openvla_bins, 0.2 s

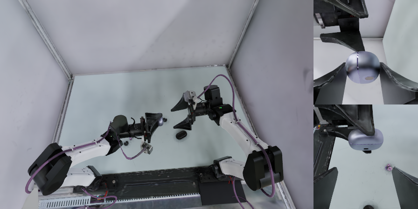R 81 60 824, -98 17 10, -8 -81 58, 85. L 14 72 827, 99 -12 12, -2 62 79, 49. Camera 956, -2 -56 -83

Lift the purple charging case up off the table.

128 128 128 128 128 128 255 129 128 128 129 128 128 12
